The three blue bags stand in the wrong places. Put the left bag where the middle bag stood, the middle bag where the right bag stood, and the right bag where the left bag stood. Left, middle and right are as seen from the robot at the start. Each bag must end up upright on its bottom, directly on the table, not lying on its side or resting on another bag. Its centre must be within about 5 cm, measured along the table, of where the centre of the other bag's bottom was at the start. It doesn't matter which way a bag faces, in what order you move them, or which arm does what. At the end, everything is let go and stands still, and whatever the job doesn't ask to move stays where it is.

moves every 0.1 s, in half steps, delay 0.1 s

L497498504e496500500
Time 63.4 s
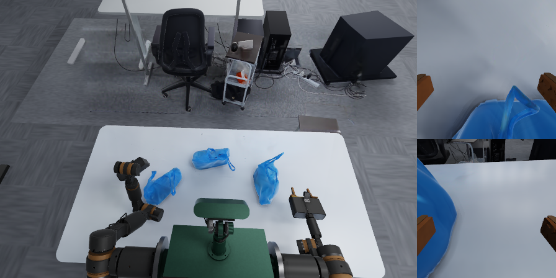C560 R627774332505537593600504493072e628789199 L414780358503595532579479557072e424782306

R496500500 L491492512505504502500e483500503
R496500500 L480488522510506506500e464502502
L473484529514508508500e446500502
L466476537517510509500e430498502
L462472542519512510500e416492501
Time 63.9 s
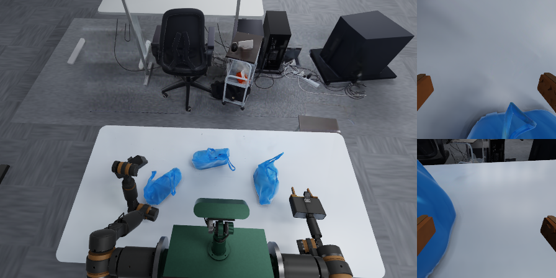C560 R627774332505537593600504493072e628789200 L411778363501593537582477553072e417783306

L461466545520516512500e402488500
L460462543518518513500e391478497
L465458540517520511500e382470493
L471458530517522509500e378460486
L476458523514524508500e371448478
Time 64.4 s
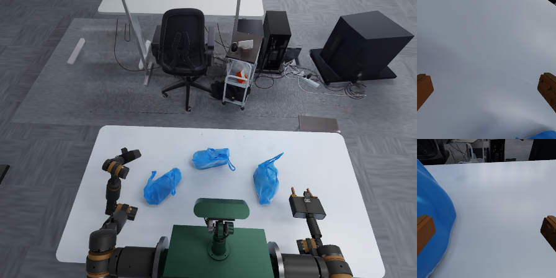C560 R627774332505537593600504493072e628789200 L401769376502584554591477533072e387777304

L482460512511524508500e369434474
L488464500507526505500e372422468
L492470486500524504500e378410462
L499474473497520502500e386396460
L502476462492518498500e396386453
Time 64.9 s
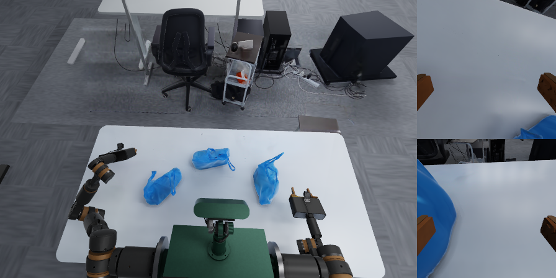C560 R627774332505537593600504493072e628789200 L400760377513580558597477510072e354758296

L506482453488516495500e407378448
L504484445485510494500e421370443
L502488437482506492500e436368442
L504484436481502490500e451366440
L505484435478496489500e467368445
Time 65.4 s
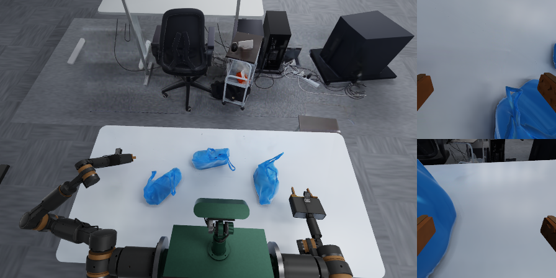C560 R627774332505537593600504493072e628789200 L403756365526584547595469502072e333729283

L508480441480492488500e481372444
L507480446482488487500e491378446
L505478451484486488500e502384446
L503480460485484490500e511392453
L507472467489482488500e517408456
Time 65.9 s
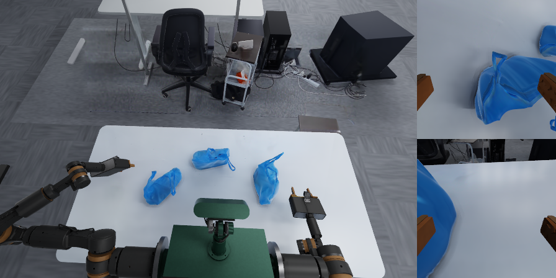C560 R627774332505537593600504493072e628789200 L406752350534588533589459517072e329695270

L510468476494484490500e526404456
L507480480493486492500e534396458
L505500476487488498500e535406476
L499502482490492499500e521448488
L500498491496494497500e509478491
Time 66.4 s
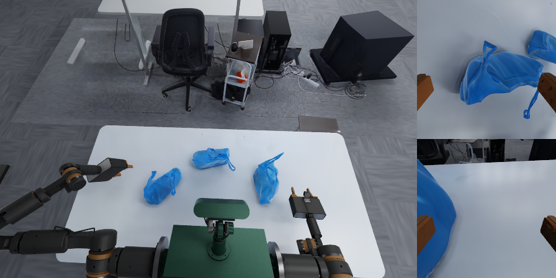C560 R627774332505537593600504493072e628789200 L408745344538587532581452534072e333675261

L500498496e503492496
L502500495
L503500496
L503500496
L502502495
hold
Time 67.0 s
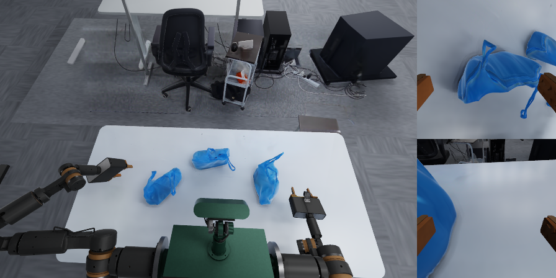C560 R627774332505537593600504493072e628789200 L407745344538587532579452537072e334673260

hold
hold
L515500498501506502500
L528502496502510503500
L539504497509528509500
L546506493516546516500
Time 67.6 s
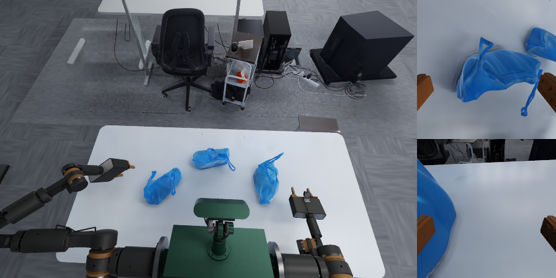C560 R627774332505537593600504493072e628789200 L411744343538587532583453529072e334674262

L546510493517554518500
L542512493518558520500
L543510495518558520500
L542510493518556520500
L541508496518556520500
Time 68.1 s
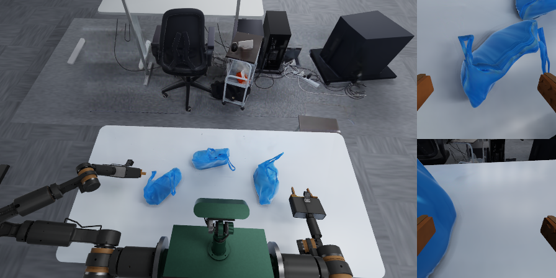C560 R627774332505537593600504493072e628789200 L423746342538588527592467479072e339669271

L543510495518556520500
L543512495520556519500
L542514493518558520500
L541520496514548517500
L544526496512538514500
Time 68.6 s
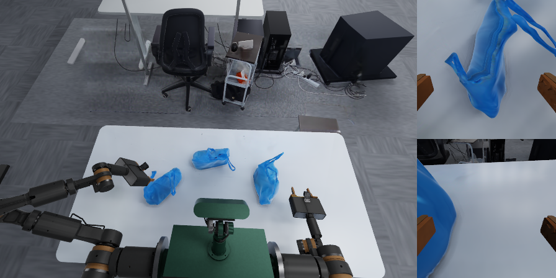C560 R627774332505537593600504493072e628789200 L436749340535591524567493426072e350660281

L526530497507520508500
L508532498
L502518499
L499506498
hold
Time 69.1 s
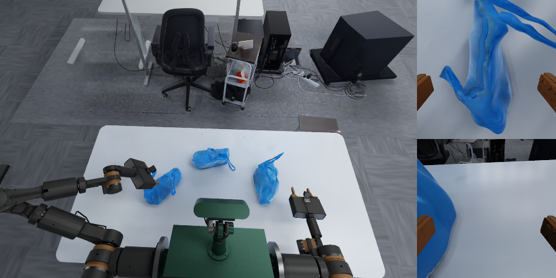C560 R627774332505537593600504493072e628789200 L441754341534591524557500418072e356657288

hold
L503518501
L504536500499500503500
L504560500497500506500
L505576502496500505500
L504568500
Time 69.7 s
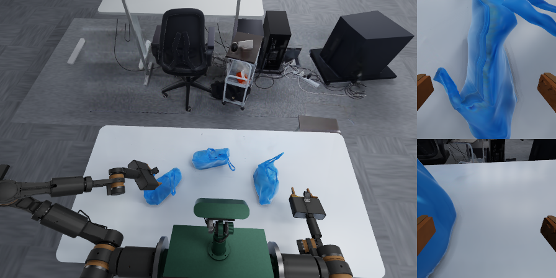C560 R627774332505537593600504493072e628789200 L442763342532592524557501418072e359657294

L502554499
L502538499
L503524498
L502512499498500501460
L499504498498500501460
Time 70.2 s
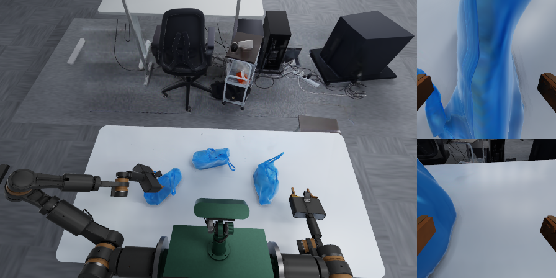C560 R627774332505537593600504493072e628789200 L443775341531593522557500418067e361663302

L500500500500502500460e496506500
L500500500500500500460
L500500500500500500460
L500500500500500500462
L500500500500500500462
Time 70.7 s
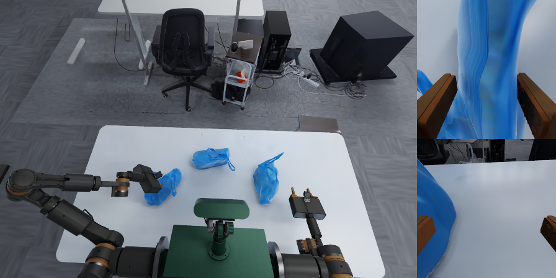C560 R627774332505537593600504493072e628789200 L443775341531593521557500417038e361663303

L500500500500500500462
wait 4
L500488500
L500476500
L503458510
L505446518
L519450551503494501490
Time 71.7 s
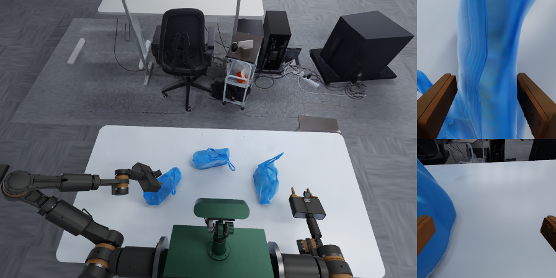C560 R627774332505537593600504493072e628789200 L443769341531593520557498418038e364659301

L530460579503490501490
L537474600500486500490
L543484615500480500490
L546494621501478502490
L545500619500478500490
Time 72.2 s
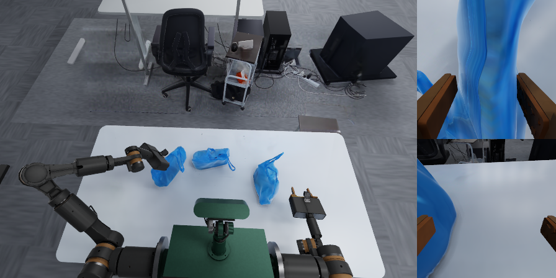C560 R627774332505537593600504493072e628789200 L452759367528592526568500427038e378655308

L546504621500478500490
L547508622500478500490
L545518614500478500490
L543526606498480501490
L535534584498488501490
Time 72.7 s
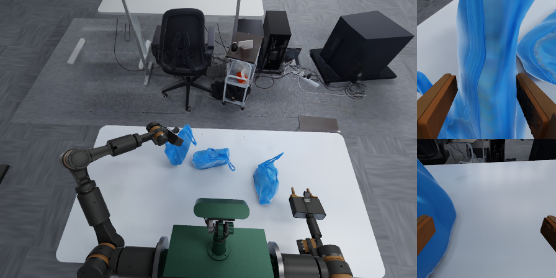C560 R627774332505537593600504493072e628789200 L462760397522592531581500441038e398663323

L525542562500492500490
L517542534
L508544514
L503532505
L500524500
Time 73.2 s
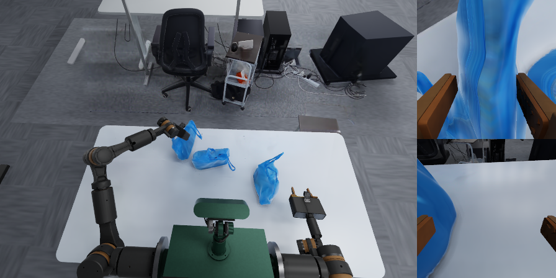C560 R627774332505537593600504493072e628789200 L469772411520593531585499448038e410677332

L499518498
L499514498
L500506500
hold
hold
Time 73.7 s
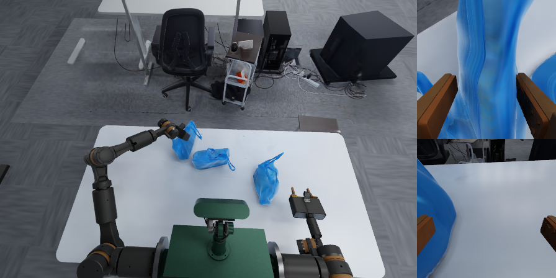C560 R627774332505537593600504493072e628789200 L469774412520593532585500447038e410678333

hold
L500500500500500500526
L500502500500500500526
L500500500500500500521
L499500498500500500510
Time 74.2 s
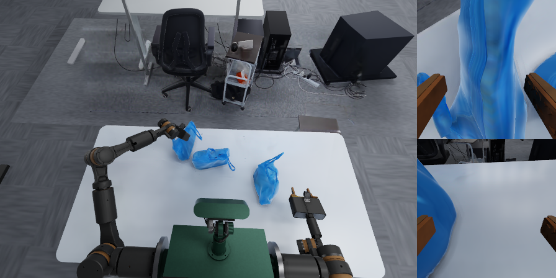C560 R627774332505537593600504493072e628789200 L469774412520593532585500447058e410678333

hold
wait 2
L499484498500500500509
L498466497500500500509
L504430491501502497500
L510400485
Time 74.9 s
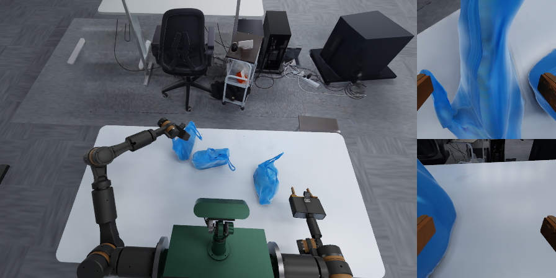C560 R627774332505537593600504493072e628789200 L469770410520593532585500447072e409676331

L541392470503512489500
L570394452504520479500
L590408443505528472500
L599422438505534468500
L606432435506534465500
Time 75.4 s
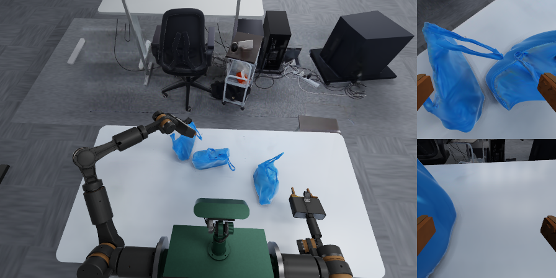C560 R627774332505537593600504493072e628789200 L485742399541586529573488432072e402668326

L607444434506534465500
L613454431506536465500
L614464430504536466500
L618474423504536466500
L620482424503536464500
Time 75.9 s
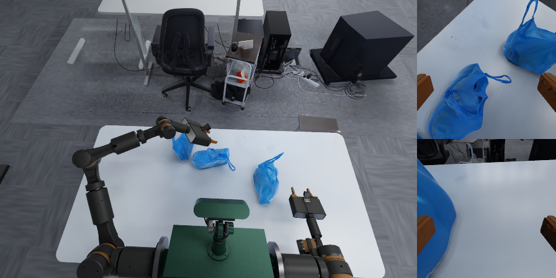C560 R627774332505537593600504493072e628789200 L516728381575565513539474412072e398679330

L618500423504536466500
L619512422504534466500e559602532
L620520424500532468500e575604525
L620522424500530470500
L608530435501520481500
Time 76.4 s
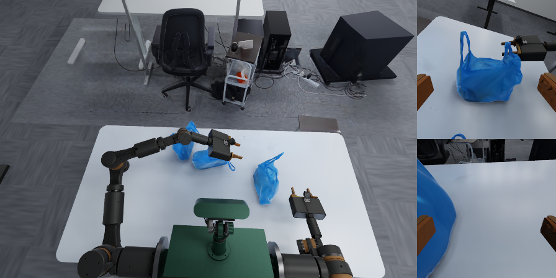C560 R627774332505537593600504493072e628789200 L546728363591540490502472404072e410701338

L603534443500512491500
L570530461500506496500
L539526483
L517516493
L503504501
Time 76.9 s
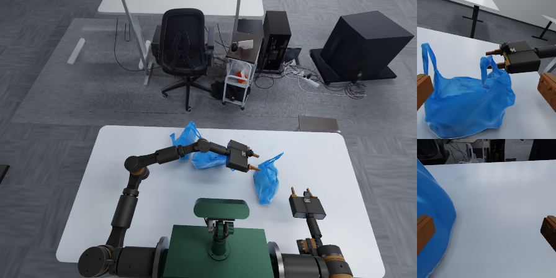C560 R627774332505537593600504493072e628789200 L568735351593531481489473404072e429714338

hold
hold
hold
L513508495500502500492
L527516492500504500492
L545526486498504501488
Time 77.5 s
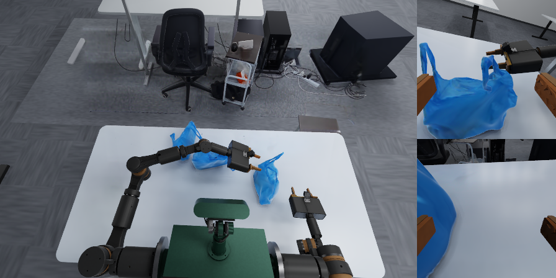C560 R627774332505537593600504493072e628789200 L569736351593531481489473404068e430715337

L558532481498504501491
L550528484500504500488
L540524489500502500491
L529516491499500498488
L518510495499500498491
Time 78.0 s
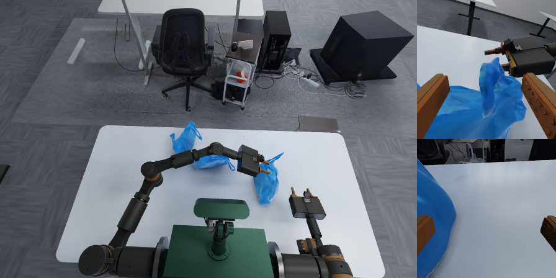C560 R627774332505537593600504493072e628789200 L582744348592531478486473405046e445721333

L507506496498500501460
L502500499500500500460
L500500500500500500468
L500500500500500500480
L500500500500500500491
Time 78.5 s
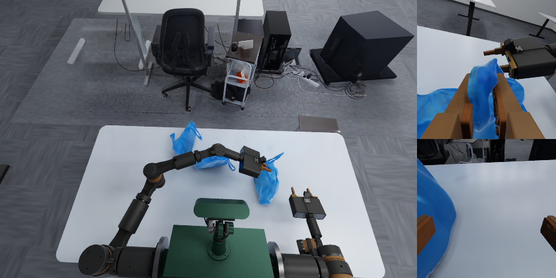C560 R627774332505537593600504493072e628789200 L584745347592531477486472405009e447722333

L500500500500500500492
L500500500500500500492
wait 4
L495490503
L490480503
L484466504
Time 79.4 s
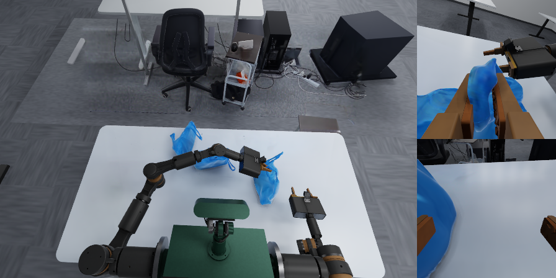C560 R627774332505537593600504493072e628789200 L584745347592531477486472405009e447722333

L478454505
L465434508
L455418509
L442402511
L433392512
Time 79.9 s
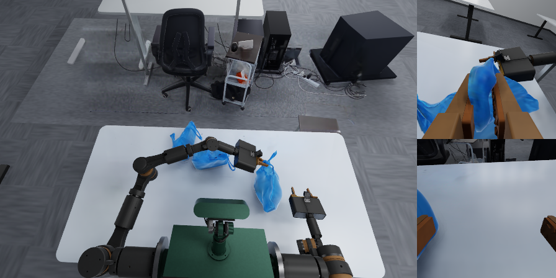C560 R627774332505537593600504493072e628789200 L576730348592531477486472405008e439712336

L421392514503498501492
L411396513502496499492
L400410510e409464500
L390422513502496499492e404476496
L383448508
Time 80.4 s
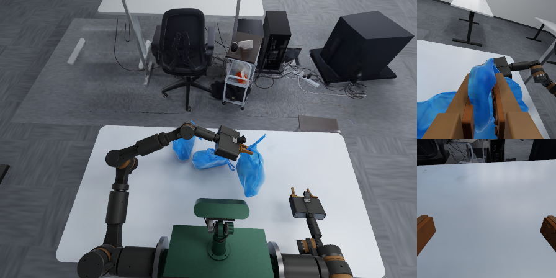C560 R627774332505537593600504493072e628789200 L551701350593531479487472405008e415696337

L379468505500496500492
L370484506
L363498505
L362502508500496500492
L365504508500494500492
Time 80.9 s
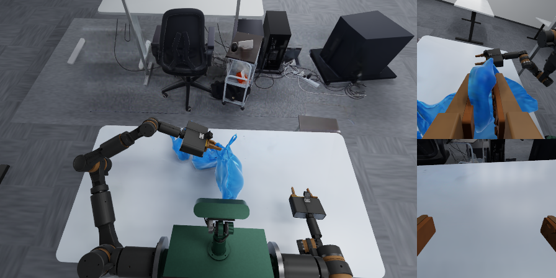C560 R627774332505537593600504493072e628789200 L517695350593532480489472405008e385697331

L364506507
L363508509500496500492e408548450
L364512511500494500492e418548447
L366514510
L363516509499496498492
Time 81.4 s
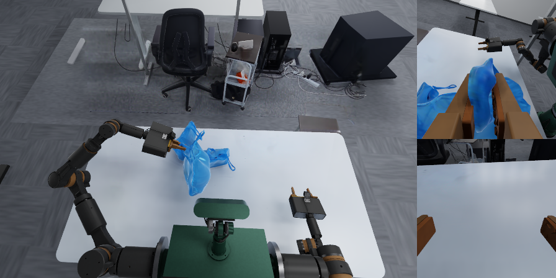C560 R627774332505537593600504493072e628789200 L480698351593532483492473404008e361707319

L368516509
L367524512500494500492
L368530509
L381540509
L393548509499496498492
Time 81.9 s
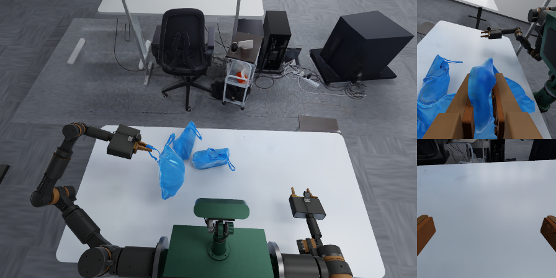C560 R627774332505537593600504493072e628789200 L444704353594532485494473404008e346715303

L422556507e480540463
L446564502e487542473
L472578499
L488588500498498501492
L500592488
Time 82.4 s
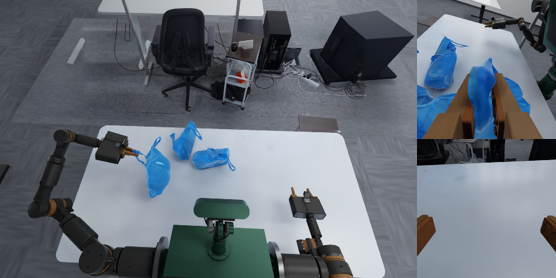C560 R627774332505537593600504493072e628789200 L428721354594531487496473404008e341724294

L509592479
L516572466
L520554454
L519536455
L515524464
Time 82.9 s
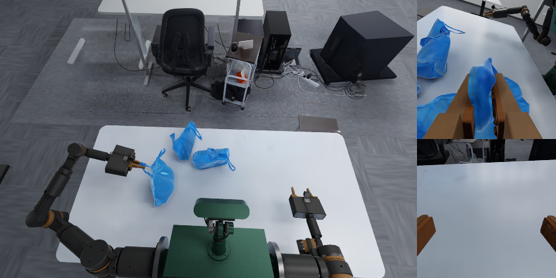C560 R627774332505537593600504493072e628789200 L432739348594531488496473404008e338730286

L511516471e495516478
L508512477e497518481
L507508487
L501504497
hold
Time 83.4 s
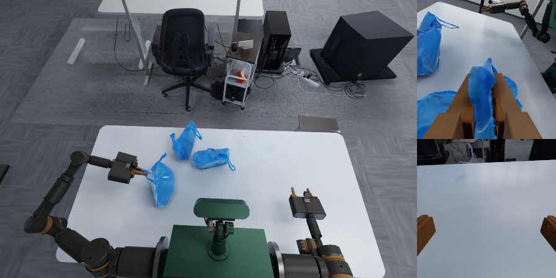C560 R627774332505537593600504493072e628789200 L434744341594532487496473404008e336733281

hold
L500500500500498500526
L500500500500498500526
L500500500500500500519
L500500500500500500508
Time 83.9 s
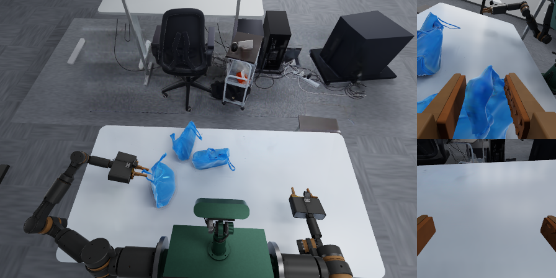C560 R627774332505537593600504493072e628789200 L434744341594532488497473404029e336733281

hold
hold
hold
L491486500500500500538
L481472503500500500538
L475454509500500500529
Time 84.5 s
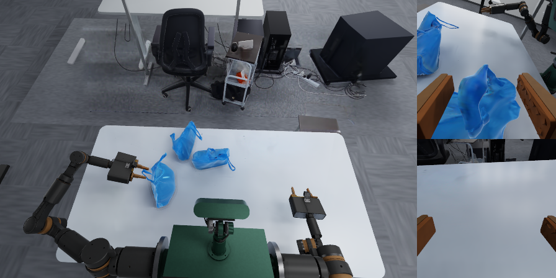C560 R627774332505537593600504493072e628789200 L433742340594532487497472404048e336732281

L470440516501500502517
L506448536507498508506
L545458553510494513500
L581476563518492529500
L604488573527488545500
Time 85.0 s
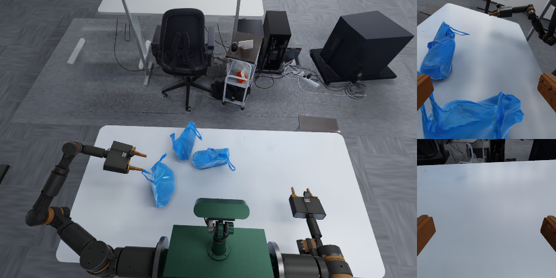C560 R627774332505537593600504493072e628789200 L435730351591541493504476403072e340727291

L618500565531488551500
L624508559535488554500
L626526542533486555500
L631534526533486555500e619374592
L629548511534486557500e650366584
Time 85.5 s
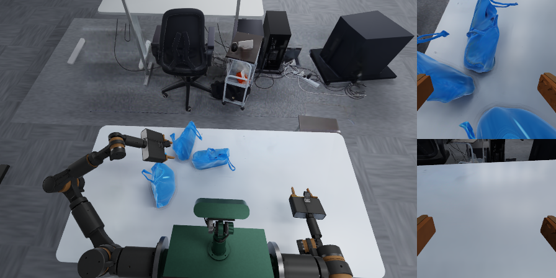C560 R627774332505537593600504493072e628789200 L467735367559577522522510403072e362706318

L624552497533488559500
L625556486534490557500
L624562479533488555500
L620570477528490551500e761436488
L619574475525492545500e755470457
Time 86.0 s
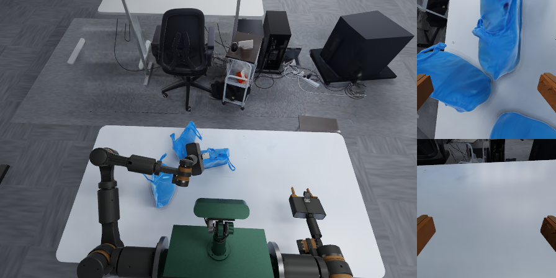C560 R627774332505537593600504493072e628789200 L500751366509585551520549415072e414681332

L596564488518494529500
L578562493508498514500
L540550505502500508500
L509534516
L499518507
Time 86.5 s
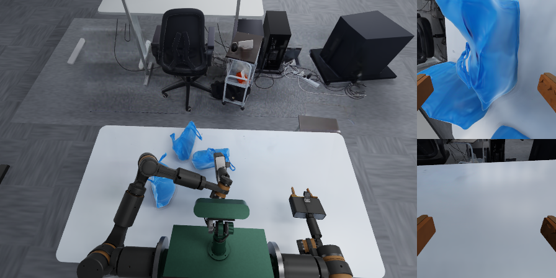C560 R627774332505537593600504493072e628789200 L519765365491579561512562422072e453682325

L499504503
hold
hold
L500514512
L496528523
L493544533
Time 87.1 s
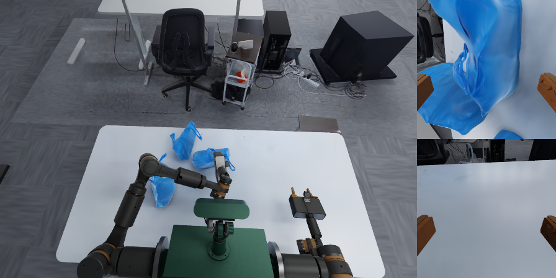C560 R627774332505537593600504493072e628789200 L518769367491579561512562422072e453685326

L493558545
L491552537
L492540527
L496528518
L498518513
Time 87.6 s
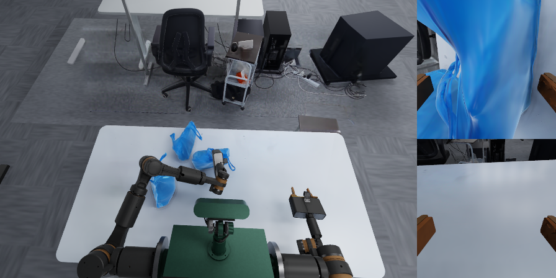C560 R627774332505537593600504493072e628789200 L517780377491579561512562422072e453692329

L498508508500500500460
L498502501500500500460e503492496
L500502500500500500460e504492495
L500500500500500500460
L500500500500500500460
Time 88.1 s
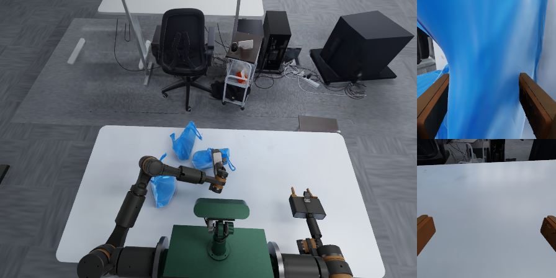C560 R627774332505537593600504493072e628789200 L516783378490579560513561422038e453693329

L500500500500500500465
L500500500500500500465
L500500500500500500465
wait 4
L500488500
L500474500
L509456495
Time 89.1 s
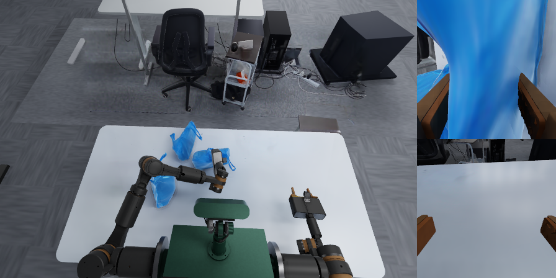C560 R627774332505537593600504493072e628789200 L516781378490579560513561422036e453692329

L517444490500504500490
L549452473502518499490
L575462458502530499490
L595472445500548500490
L609482437500560500490e517476481
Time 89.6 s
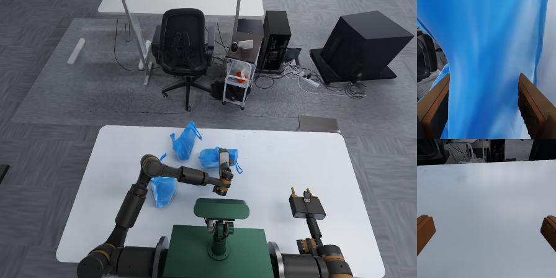C560 R627774332505537593600504493072e628789200 L529770371501579561499561421035e455686326

L612490433500564500490e520482482
L611492436500564500490
L610500434500562500490
L611506432500564500490
L604514436500560500490
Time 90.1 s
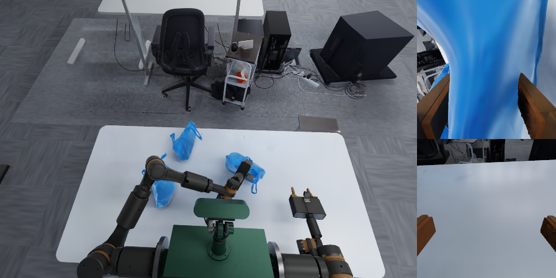C560 R627774332505537593600504493072e628789200 L560767354537579549452562437035e461685323

L597520439499554498490e537528484
L578528450499538498490e541526479
L559536463500522500490
L536538478501512502490
L517542486
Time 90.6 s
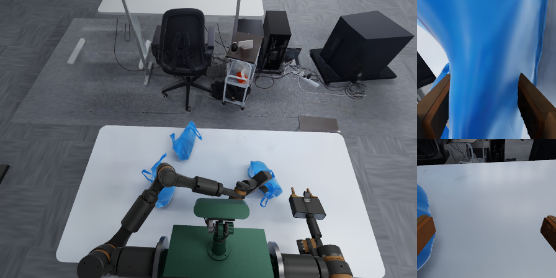C560 R627774332505537593600504493072e628789200 L581772341553578533433562459035e469693319

L508534493
L501526497
L500518500
L500512500
L500506500
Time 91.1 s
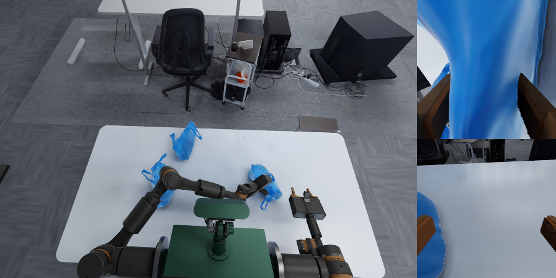C560 R627774332505537593600504493072e628789200 L583781340553579532432562460035e472698318

hold
hold
hold
L500500500500502500526
L500500500500502500526
L500500500500500500521
